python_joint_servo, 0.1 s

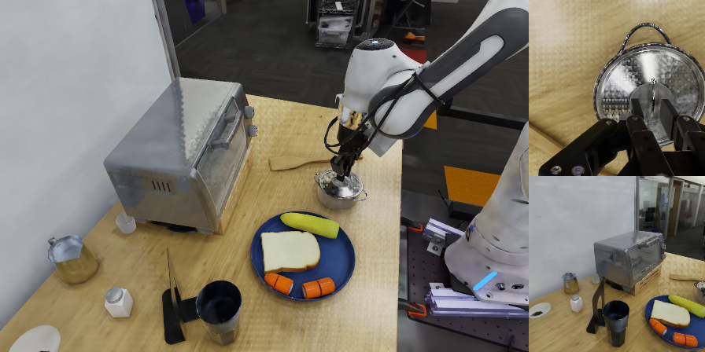R joints -11 -17 -7 -162 -3 147 9, 348 -105 86, 0 -1 -100, 42 91 -1, 24. Camera 365 550 653, 22 -70 -68, -95 -30 0
arm.servo_j([-0.185, -0.298, -0.117, -2.832, -0.049, 2.561, 0.162])
arm.gripper.move(0.024)

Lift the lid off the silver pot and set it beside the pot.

arm.servo_j([-0.171, -0.265, -0.123, -2.834, -0.027, 2.594, 0.144])
